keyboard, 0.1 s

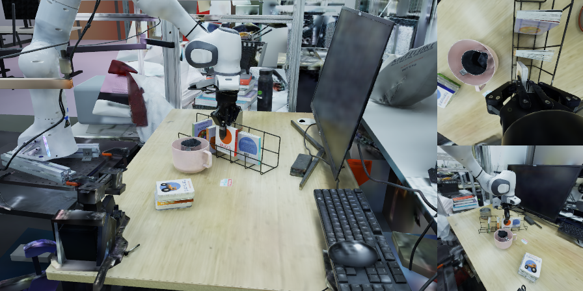R 22 468 1251, -3 100 3, 67 0 74, 14. Camera 569, 0 38 92, 100 0 0

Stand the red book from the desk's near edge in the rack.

> a1 f3 x14
